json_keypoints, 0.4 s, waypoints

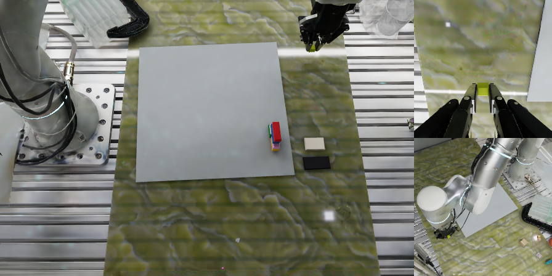R 631 199 46, -1 -1 -100, -100 -4 1, 15. Camera 356 -357 827, 0 36 -93, 100 0 -1
{"arm": {"points": [632.6, 199.8, 165.5, 648.7, 199.7, 45.3, 614.1, 198.4, 45.7]}}

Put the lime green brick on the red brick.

{"arm": {"points": [584.1, 54.3, 195.7, 593.6, 54.4, 75.7, 573.6, 53.5, 75.8]}}
